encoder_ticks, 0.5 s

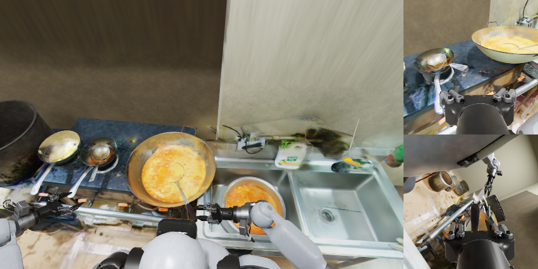R joints -74 15 31 139 10 27 -38, 249 -14 261, 8 96 -28, 44 22 87, 51. L joints 124 -40 -110 -94 -38 23 75, 300 568 228, 71 -41 -58, -51 -86 -1, 90. Camera -66 -64 1181, 64 4 -77, 6 -100 0
1205,2222,2405,3628,2159,2354,1612,51,3456,1595,791,979,1618,2308,2904,90

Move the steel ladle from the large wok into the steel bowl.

1414,2345,2168,3641,2076,2245,1561,0,3456,1595,791,979,1618,2308,2904,90
